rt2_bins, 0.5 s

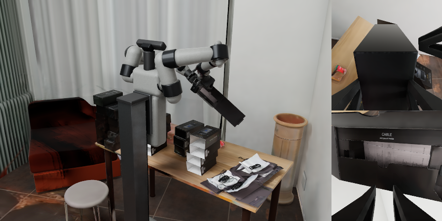R 433 -90 456, 70 7 -71, 23 92 31, 22. L 478 4 440, 0 -87 -50, -84 -27 47, 52. Camera -1144 -1067 969, 72 61 -34, 65 -76 0

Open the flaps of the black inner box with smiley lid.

0 123 133 132 129 112 119 68 128 128 128 128 128 128 127
